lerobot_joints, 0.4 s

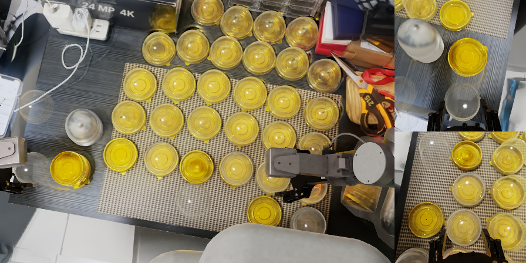R joints 40 61 -85 -117 20 31 30, 240 -87 27, 0 50 -87, 100 0 0, 63. L joints -1 95 55 -92 -28 -22 -37, 224 415 24, 10 -49 -87, -98 -18 -1, 61. Camera 93 69 1116, 20 1 -98, 6 -100 0
{"right_j1.pos": 40.3, "right_j2.pos": 60.9, "right_j3.pos": -84.7, "right_j4.pos": -117.2, "right_j5.pos": 19.8, "right_j6.pos": 31.4, "right_j7.pos": 30.1, "right_grip.pos": 90, "left_j1.pos": -0.5, "left_j2.pos": 95.5, "left_j3.pos": 55.5, "left_j4.pos": -92.1, "left_j5.pos": -27.7, "left_j6.pos": -21.6, "left_j7.pos": -36.5, "left_grip.pos": 86}

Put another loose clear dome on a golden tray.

{"right_j1.pos": 40.3, "right_j2.pos": 60.9, "right_j3.pos": -84.7, "right_j4.pos": -117.2, "right_j5.pos": 19.8, "right_j6.pos": 31.4, "right_j7.pos": 30.1, "right_grip.pos": 92, "left_j1.pos": -0.5, "left_j2.pos": 95.5, "left_j3.pos": 55.5, "left_j4.pos": -92.1, "left_j5.pos": -27.9, "left_j6.pos": -21.4, "left_j7.pos": -37.3, "left_grip.pos": 84}
